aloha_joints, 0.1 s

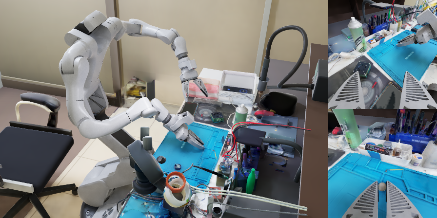R joints -58 -28 -31 -117 62 -58 -41, 577 -42 29, 68 24 -69, 33 -94 0, 21. L joints 102 68 -27 -126 -52 44 -29, 472 234 131, 52 -53 -67, -71 -70 1, 119. Camera 887 -1467 1244, -28 78 -56, 94 34 0
[1.778, 1.188, -0.473, -2.204, -0.909, 0.775, -0.514, 0.99, -1.005, -0.492, -0.542, -2.043, 1.078, -1.009, -0.724, 0.17]

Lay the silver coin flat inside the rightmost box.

[1.778, 1.188, -0.473, -2.204, -0.909, 0.775, -0.514, 1.00, -0.930, -0.387, -0.595, -1.941, 1.051, -1.010, -0.770, 0.15]
